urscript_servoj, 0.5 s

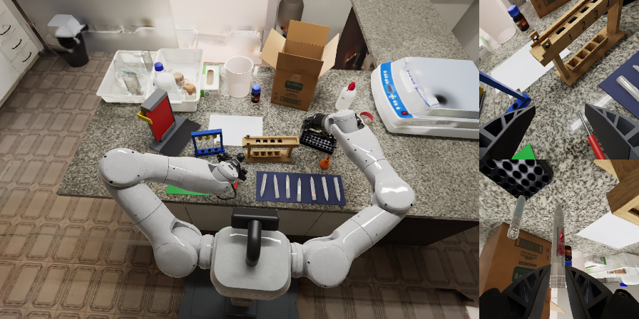R joints 21 -38 -25 -74 -87 -37 -15, 649 -224 196, 64 40 -65, -53 85 0, 16. L joints -51 -51 45 -138 -134 15 50, 415 77 139, 70 -15 -70, -51 -79 -34, 70. Camera -166 30 1079, 54 3 -84, 8 -100 1
servoj([0.3711, -0.6688, -0.4333, -1.2953, -1.5106, -0.6379, -0.2700]) # right
rq_move(210) # right
servoj([-0.8866, -0.8902, 0.7785, -2.4006, -2.3423, 0.2685, 0.8706]) # left
rq_move(57) # left

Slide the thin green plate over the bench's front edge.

servoj([0.2686, -0.6637, -0.4506, -1.2681, -1.4956, -0.5289, -0.2086]) # right
rq_move(255) # right
servoj([-0.9757, -0.7022, 0.8873, -2.3966, -2.0043, 0.6095, 0.5691]) # left
rq_move(55) # left
